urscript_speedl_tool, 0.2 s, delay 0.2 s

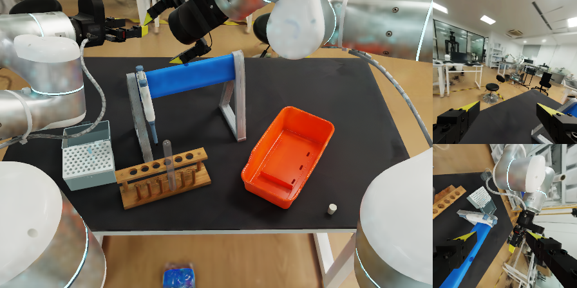R -110 474 671, -71 67 24, -56 -73 39, 90. L -214 563 858, 66 32 68, 75 -20 -63, 90. Camera 856, 1 78 63, 100 -2 0

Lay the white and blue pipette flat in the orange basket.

speedl(in_tool([0.101, -0.101, 0.141, 0.68, -0.38, -1.13]), a=5) # right
rq_move(2) # right
speedl(in_tool([0.000, 0.000, 0.000, 0.00, 0.00, 0.00]), a=5) # left
rq_move(0) # left
